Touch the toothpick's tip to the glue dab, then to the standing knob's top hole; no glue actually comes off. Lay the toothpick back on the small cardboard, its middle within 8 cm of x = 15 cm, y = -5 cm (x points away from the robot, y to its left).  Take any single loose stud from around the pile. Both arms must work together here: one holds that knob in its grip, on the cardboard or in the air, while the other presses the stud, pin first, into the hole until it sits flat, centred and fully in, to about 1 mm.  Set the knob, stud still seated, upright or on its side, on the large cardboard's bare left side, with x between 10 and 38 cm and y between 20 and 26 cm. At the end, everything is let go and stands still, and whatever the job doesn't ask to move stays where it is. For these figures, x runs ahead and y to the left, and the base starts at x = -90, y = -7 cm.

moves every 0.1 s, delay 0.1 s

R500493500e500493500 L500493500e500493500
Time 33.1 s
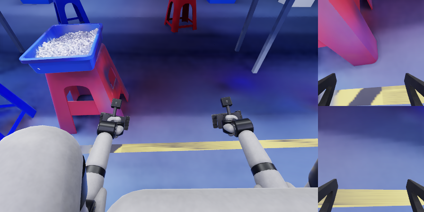C546 R582659385511565575598480503089e573606267 L443660382489566574598520498090e453606265

R498486501e499486501 L499487500e500486500
R498480501e500480501 L499481499e500481500
R499477501e500478501 L500479500e500479500
R499477502e500478501 L500479499e500478500
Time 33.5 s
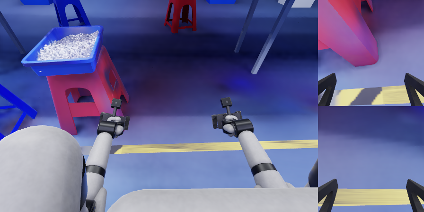C545 R583657385511565575598480503089e574605267 L445659383489566575598520497090e454605266

R499477502e500478501 L499479499e500478500
R498476502e500478501 L499479499e500478500
R498476502e500478501 L499479499e500478500
R498477502e500478501 L499479499e500478500
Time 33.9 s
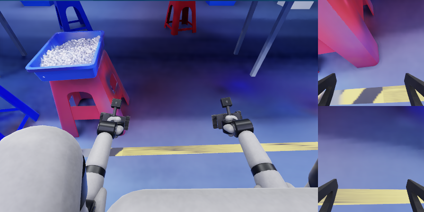C545 R585656384511565575598480503089e576604266 L447658382489566575598520498090e456604264

R499477501e500478501 L499480499e500478500
R499476502e500478501 L499480499e500478500
R498476502e499478501 L499479499e500478500
R498477501e499478501 L499478500e500478500
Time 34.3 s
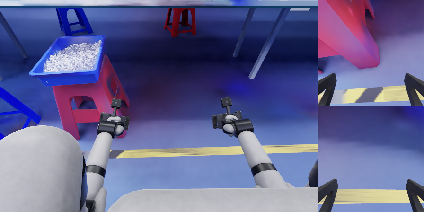C545 R583652383511565575598480503089e574600265 L445654381489566575598520497090e454600263

R499477501e500478501 L499478500e500478500
R499477501e500478501 L499478500e500478500
R499477502e500478501 L499479499e500478500
R499477502e500478501 L500479499e500478500
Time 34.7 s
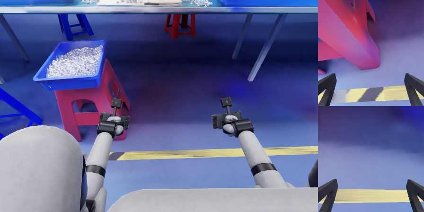C545 R587655386511565575598480503089e578602268 L448656384489566575598520497090e457603266

R499476502e500478501 L499479499e500478500
R499476501e500478501 L499480499e500478500
R499477501e500478501 L499479499e500478500
R499477501e500478501 L499479499e500478499
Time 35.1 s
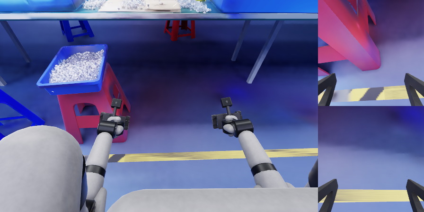C545 R587656386510565575598480504089e579603268 L448657383488566574598520498090e459604266

R498477502e500478501 L499479499e500478499
R499477502e500478501 L499479499e500478500
R499477501e500478501 L499480499e500478499
R498477501e500478501 L499480499e500478500
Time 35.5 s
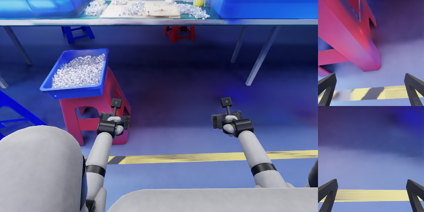C546 R584655384511565575598480503089e575602266 L446656382489566575598520497090e455603265

R499477501e500478501 L499479499e500478499
R499477502e500478501 L499479499e500478499
R498477502e499478501 L499479499e500478500
R498477502e499478501 L499479499e500478500
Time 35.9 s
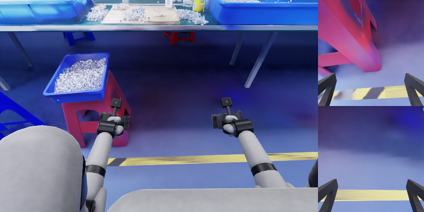C545 R587652385511565575598480503089e578599267 L449653383489566575598520497090e458600265

R499476501e500478501 L499479499e500478500
R499476501e500478500 L499479499e500478500
R499477501e500478501 L499479499e500479500
R499477502e500478501 L500479499e500479500
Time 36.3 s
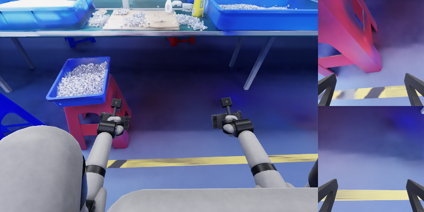C546 R586657386511565575598480504089e578604268 L448658383488566575598520498090e457605266

R499477502e500478501 L500479500e500478500
R499477502e500478501 L499479500e500478500
R499477501e500478501 L499479499e500478500
R499477501e500478501 L500479499e500478500
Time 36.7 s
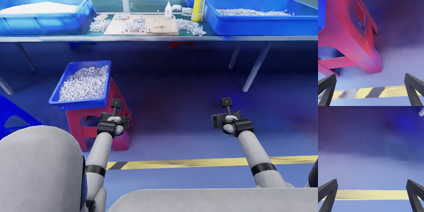C545 R580655384511565575598480503089e572603266 L442657382489566575598520498090e451603265

R499477501e500478501 L500479499e500478500
R499477501e500478501 L499478500e500478500
R499477501e500478501 L499478500e500478500
R499477501e500478501 L499478500e500478500
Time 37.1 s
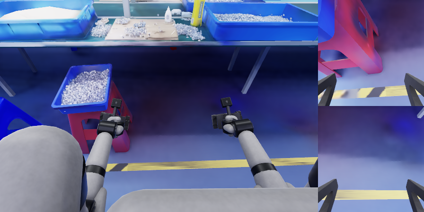C545 R582656385511565575598480503089e573604267 L444658384489566575598520497090e452604266

R499477501e500478501 L500479499e500478500
R499477501e500478501 L500479499e500478500
R500477501e500478501 L499479499e500478500
R500477501e500478500 L499478500e500478500
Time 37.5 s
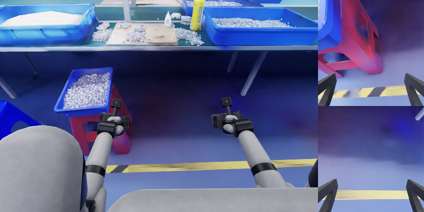C545 R585656379511565575598480503089e575604261 L446658377489566575598520497090e455604259

R500478500e500478500 L500478500e500478500
R500478500e500478500 L500479500e500478500
R500478500e500478500 L500479499e500478500
R500478500e500478500 L499479499e500478500
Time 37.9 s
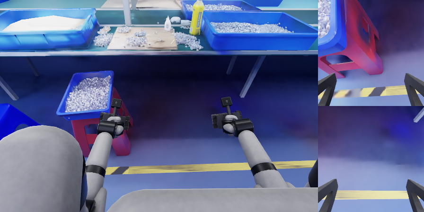C545 R586650386511565575598480503089e577598267 L447652383489566575598520497090e456599266

R500478500e500478500 L499478500e500478500
R500478500e500478500 L500478500e500478500
R500478500e500478500 L500479499e500479500
R500478500e500478500 L499479500e500478500
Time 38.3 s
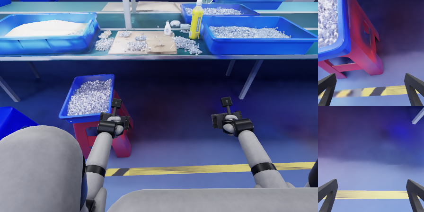C545 R589659385511565575598480503089e580606267 L451660383489566575598520497090e460607265

R500479500e500478500 L500479500e500478500
R500478500e500478500 L500479499e500478500
R500478500e500478500 L499479499e500479499
R500478500e500478500 L499479500e500478500
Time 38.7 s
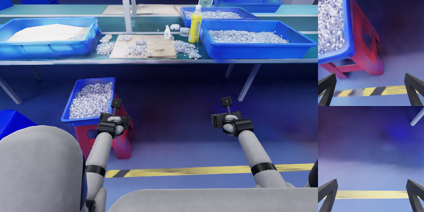C545 R584656384511565575598480504089e576604266 L446657382488566575598520498090e455605264

R500484500e500484500 L501485500e500484500
R500491500e500491500 L501492499e500491499
R500498500e499497500 L499497499e500497499
Re499498500 Le500498500
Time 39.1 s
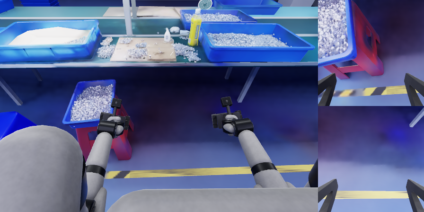C546 R587653382511565575598480503089e578600263 L449654379489566575598520497090e458601262

Re500498500 Le500498500
Re500498499 Le500498500
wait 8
R500492499e500492499 L500492500e500492500
R500485499e500485499 L501485500e500485500
R500480500e500480500 L500479501e500480501
R500478500e500478500 L499477501e500478501
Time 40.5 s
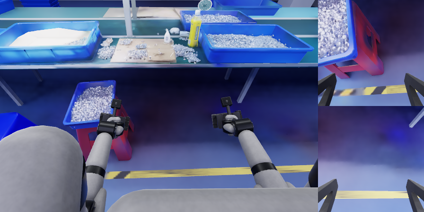C546 R584657384511565575598480503089e575605266 L445659381489566574598520497090e454605264

R500478500e500478500 L500477501e500478501
R500478500e500478500 L500477501e500478501
R500478500e500478500 L500477501e500478501
R500479499e500478500 L500477501e500478501
